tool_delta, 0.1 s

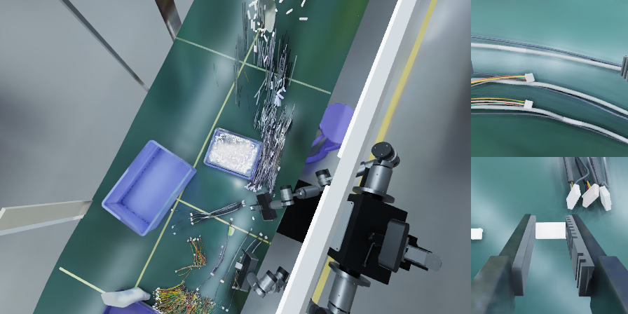R 99 1266 -137, -55 82 -16, -29 0 96, 19. L 20 1207 -421, -26 96 9, 37 1 93, 92. Camera 1331, 0 99 15, 100 0 0

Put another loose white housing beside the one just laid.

R472458512501500500481
